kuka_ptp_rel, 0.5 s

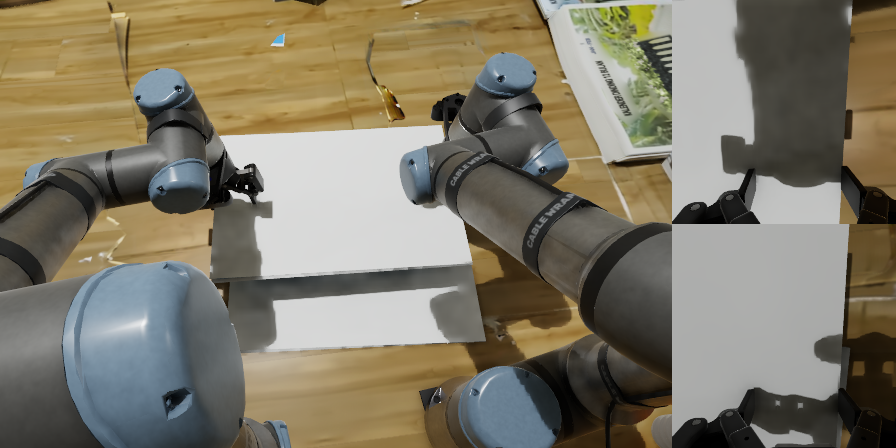R joints -85 -91 -129 -49 97 12, 421 -314 76, 2 12 -99, -12 -98 -12, 80. L joints -89 -99 -118 -54 83 187, 474 88 78, -2 -13 -99, 12 98 -13, 80. Camera 0 -7 852, 45 -11 -89, -21 -98 1

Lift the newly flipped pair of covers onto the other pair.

R: PTP_REL {A1 0.19, A2 2.52, A3 -4.47, A4 1.74, A5 0.10, A6 0.76}
R: GRIP(79.6)
L: PTP_REL {A1 0.02, A2 1.90, A3 -4.18, A4 2.17, A5 -0.27, A6 0.25}
